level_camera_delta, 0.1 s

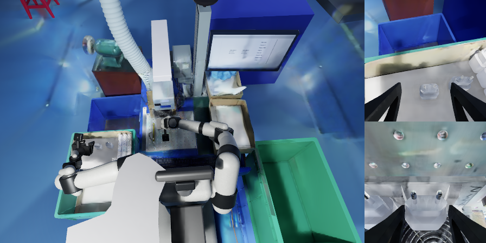R -115 1198 671, -4 87 49, -100 0 -7, 49. L -575 1169 524, 11 57 82, 99 0 -14, 56. Camera 1226, 0 87 50, 100 0 0

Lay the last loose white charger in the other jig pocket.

R501495497500500500499 L500500500500500500501
